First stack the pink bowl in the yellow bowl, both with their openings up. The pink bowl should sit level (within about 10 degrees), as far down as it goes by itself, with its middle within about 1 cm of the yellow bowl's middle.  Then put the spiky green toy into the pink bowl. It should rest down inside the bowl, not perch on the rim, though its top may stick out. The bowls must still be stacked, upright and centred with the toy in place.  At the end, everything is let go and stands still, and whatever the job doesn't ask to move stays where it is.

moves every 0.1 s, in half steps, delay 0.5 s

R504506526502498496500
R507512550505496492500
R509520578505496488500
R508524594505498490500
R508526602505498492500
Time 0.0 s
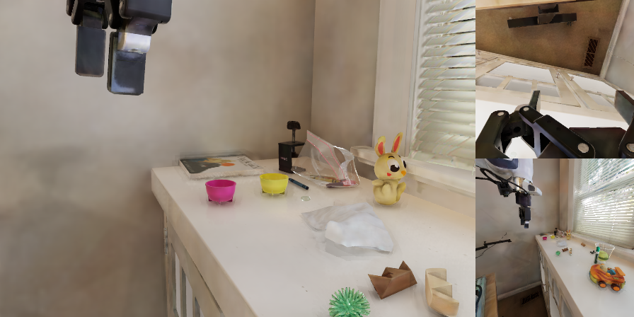C511 R474505326485599505446487583087e379436263

R507518576506500494500
R509518576506500496500
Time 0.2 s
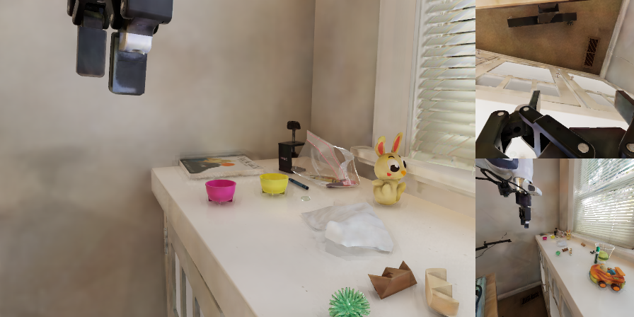C511 R474505327486599506446488583087e379436263

R509518582508502494500
R510518594508502494500
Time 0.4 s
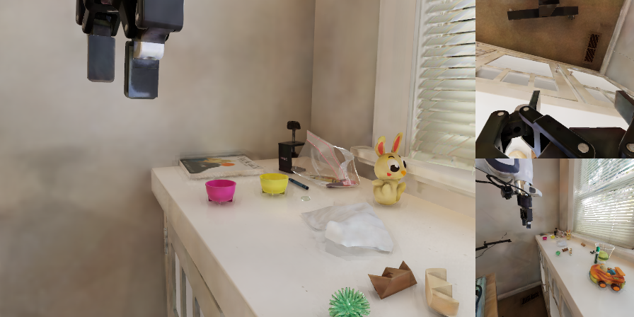C511 R475506332490599506443489582087e380435264

R507514578506502496500
R507516580506500496500
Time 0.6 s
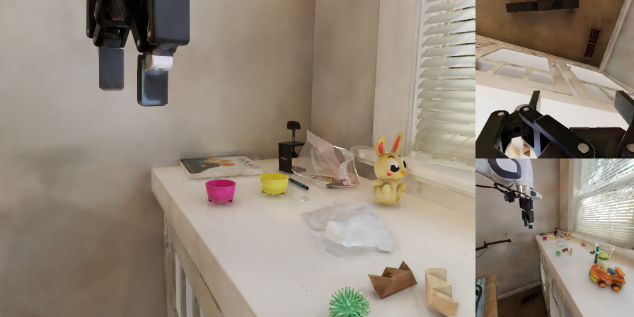C511 R476508338492599507442490581087e381435265

R511514585506500494500
R514514597508500494500
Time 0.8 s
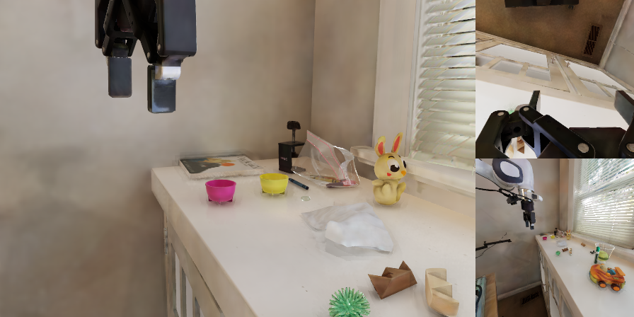C511 R477510343494600508441490580087e383434267

R511510581506502496500
R511512583506502496500
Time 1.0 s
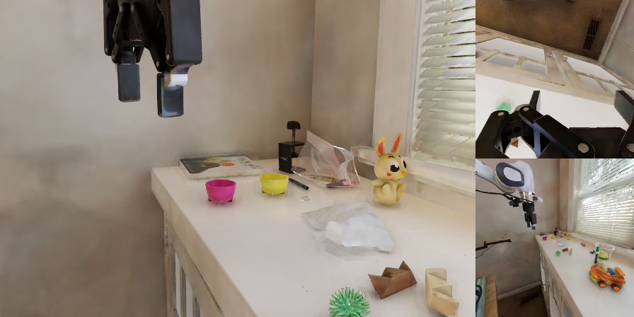C511 R477511349496600509441491580087e385433268

R514512589506500496500
R514514601508500494500
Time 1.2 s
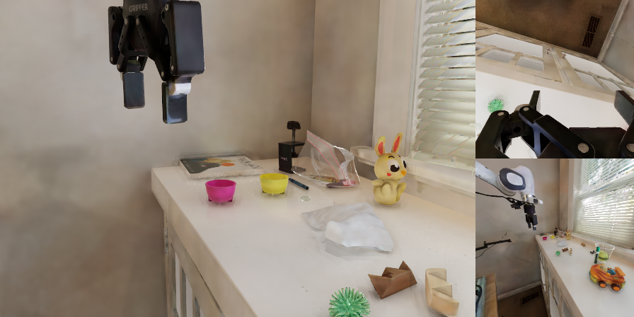C511 R478513354498600510440491579087e387433270

R511510581506500496500
R511512585506500496500
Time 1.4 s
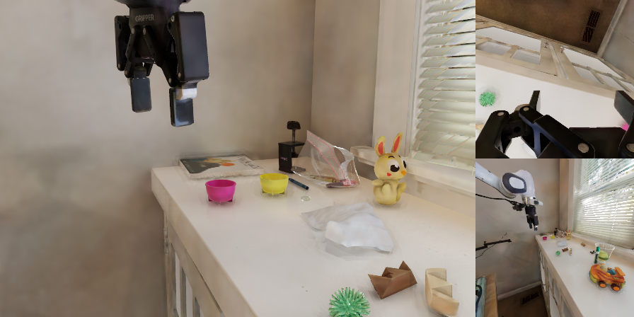C511 R478515360500599511439492579087e389432272

R514512589506500496500
R516514599506500494500
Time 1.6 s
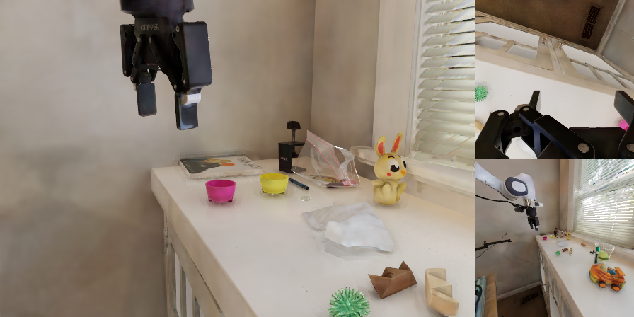C511 R479516365502599512438492578087e391431275

R513512579504500496500
R515514581504500494500
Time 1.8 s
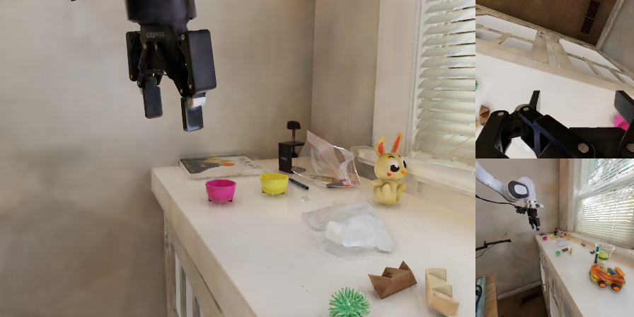C511 R480517371504599513438492578087e393431278

R519514585503500492500
R522516595503500490500
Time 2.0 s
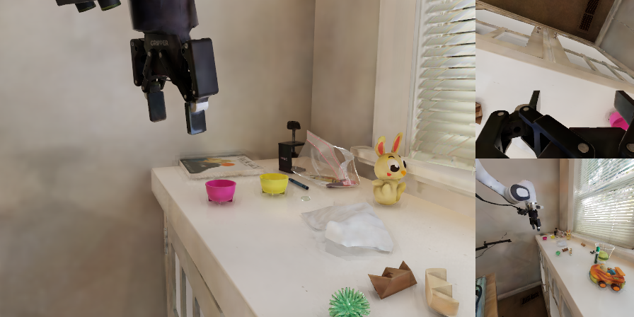C511 R480519377506599514437492577087e396431280

R517512577503500492500
R519514581503500492500
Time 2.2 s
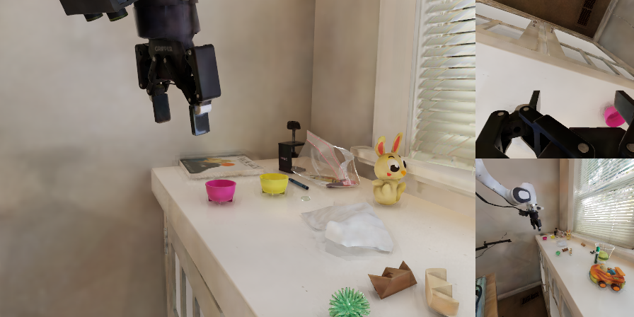C511 R481520383507598516436492577087e398431283

R522514587503500492500
R522516597503500490500
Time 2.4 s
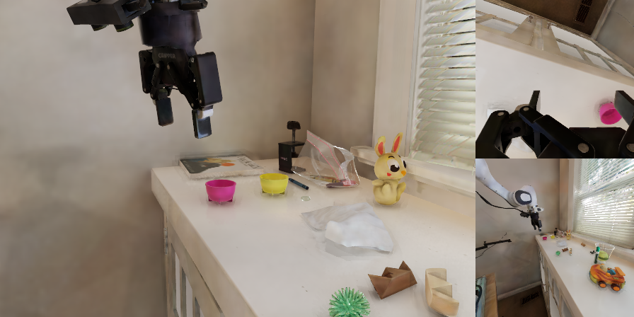C511 R481521388508598517436492576087e401431286

R517512579501500492500
R517516583503500492500
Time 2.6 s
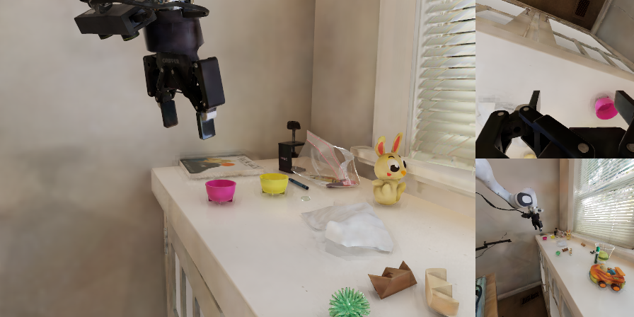C511 R482523394510598518435492576087e404431289

R520516589503500492500
R522516599503498490500
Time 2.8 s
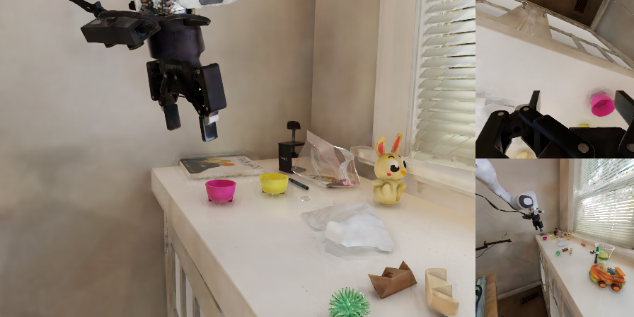C511 R483524399511597520435493575087e406431293

R519512581503500492500
R519514585503500492500
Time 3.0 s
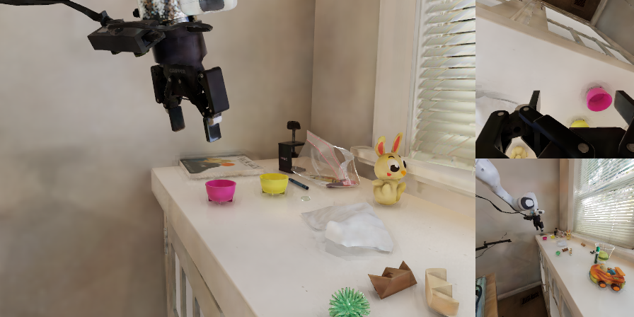C511 R483526405514597520434493575087e409432296

R520516589503500492500
R520516599505498490500
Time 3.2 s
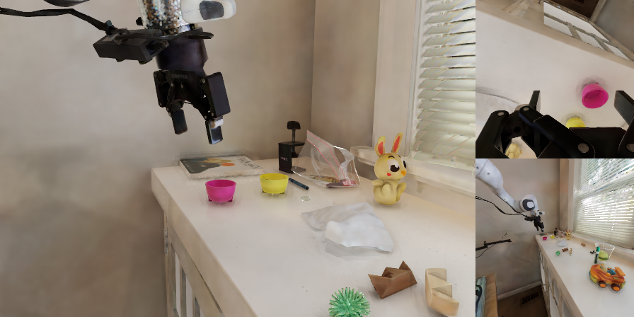C511 R484527410515597521434494574087e412433299

R517514583504500494500
R517520585506500494500
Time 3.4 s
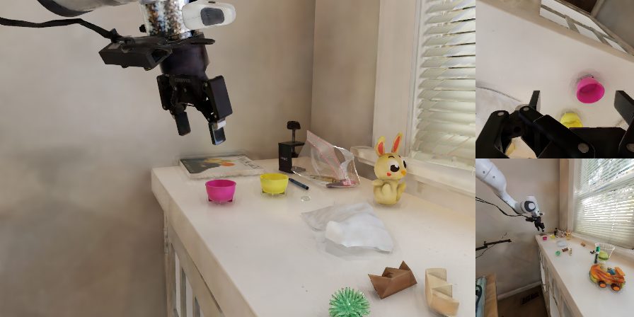C511 R485528416517596522433495574087e414434303

R522524589505500492500
R522528597505498490500
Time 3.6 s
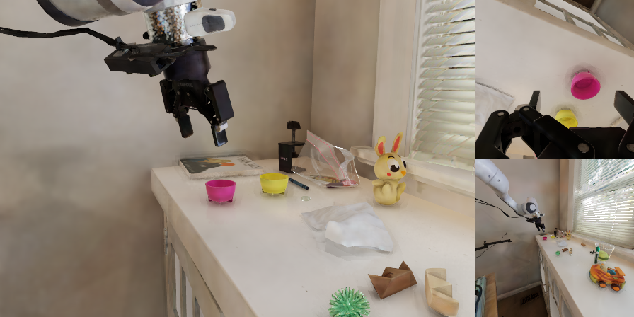C511 R486530422519596523432496573087e417436306

R519522579503500492500
R519532571503500492500
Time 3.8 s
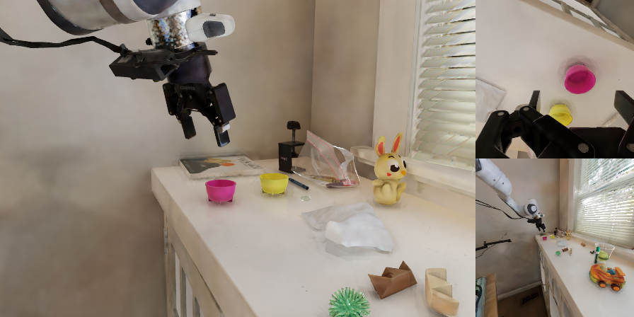C511 R486531428521595524432496573087e419438310

R520534559505500490500
R519536551505500490500
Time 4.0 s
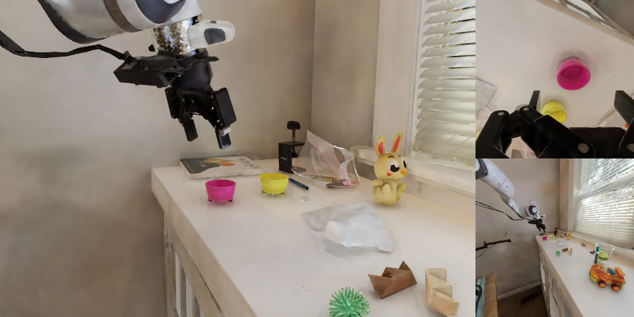C511 R487533433522594525431496572087e422440314

R517534543503500492500
R516524535503500492500
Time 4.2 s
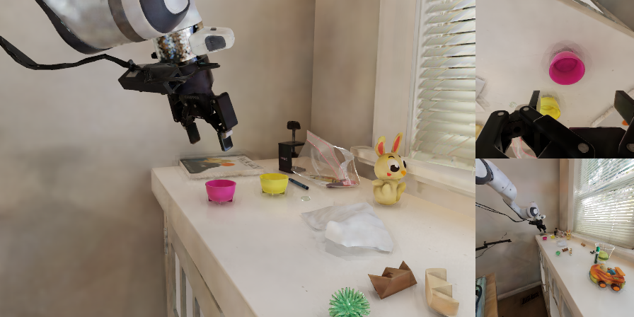C511 R487535439523594526430497572087e424442317

R516518527504500494500
R513514519504502494500
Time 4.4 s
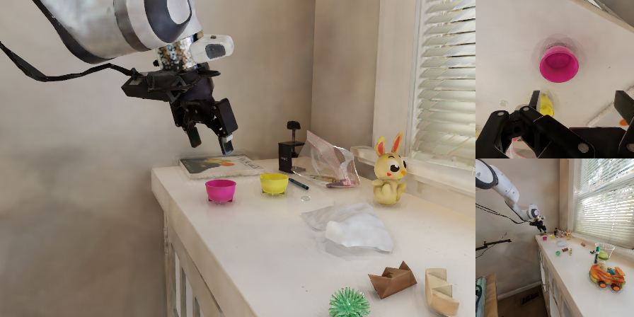C511 R488538443524593527430498571087e426445321

R513514513502502494500
R511514511502502494500
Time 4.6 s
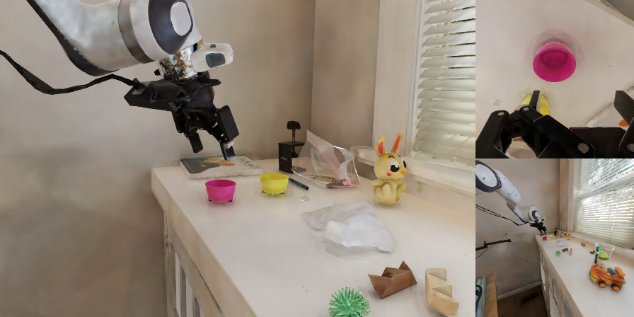C511 R488541446526592528429498571087e427447323

R511514509
R511514509
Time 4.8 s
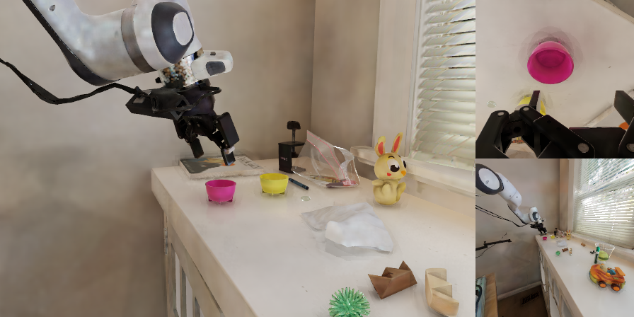C511 R489544448526592529429498570087e428448325

R508512507
R508506505
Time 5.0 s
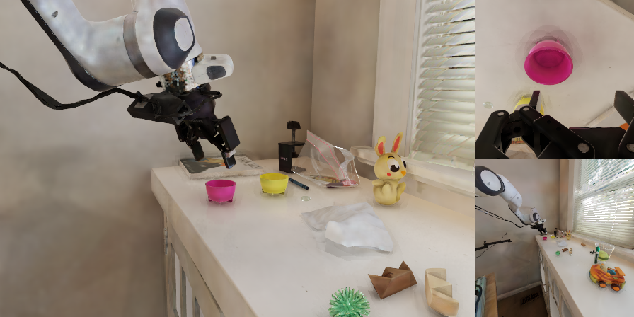C511 R489545449527592529429498570087e428449326

R508500505
R508496505
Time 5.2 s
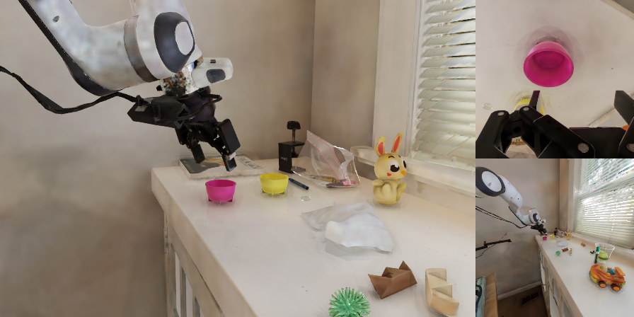C511 R489547449528592529429499570087e429450327

R508494505
R508496505
